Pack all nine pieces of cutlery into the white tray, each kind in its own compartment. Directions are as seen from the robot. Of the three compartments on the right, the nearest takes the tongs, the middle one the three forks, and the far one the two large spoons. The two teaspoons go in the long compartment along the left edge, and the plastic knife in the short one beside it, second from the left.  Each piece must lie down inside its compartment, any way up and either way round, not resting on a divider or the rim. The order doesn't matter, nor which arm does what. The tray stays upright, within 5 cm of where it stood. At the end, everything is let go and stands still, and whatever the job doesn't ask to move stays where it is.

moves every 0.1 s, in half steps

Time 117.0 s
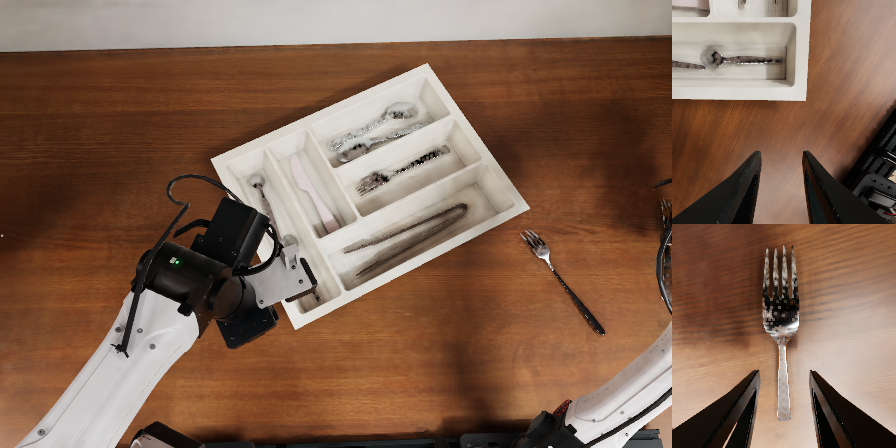C569 R642718328501600501598499480041 L474693293517598509547500412035

R492540493
R490538492
R490532492
R488526492
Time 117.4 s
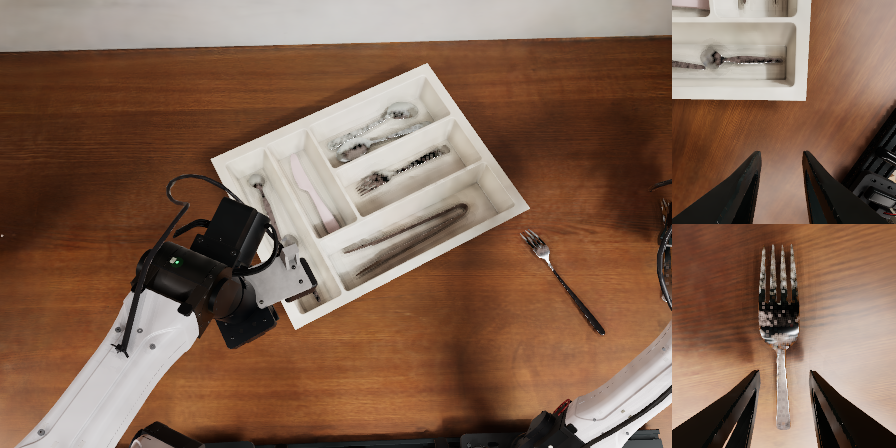C569 R642721329501600500598499480041 L474693293517598509547500412035

R488524492
R488524492
R488524492
R488524492
R488520492
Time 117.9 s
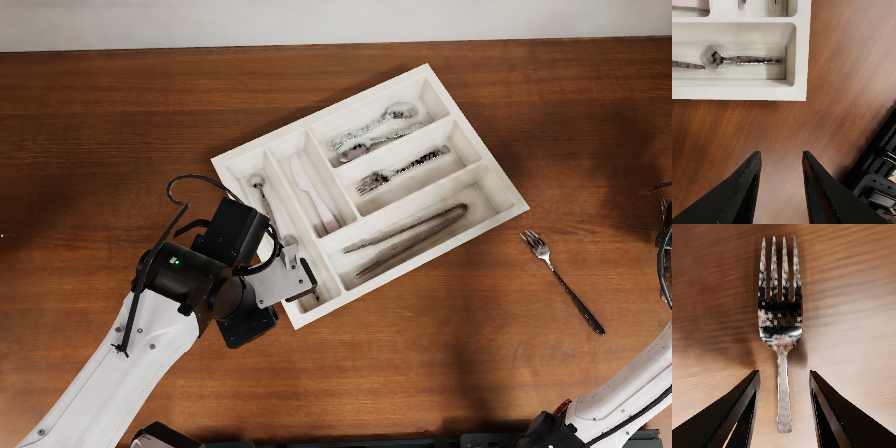C569 R641722328500600499598500480041 L474693293517598509547500412035

R493512496
R496504499
hold
hold
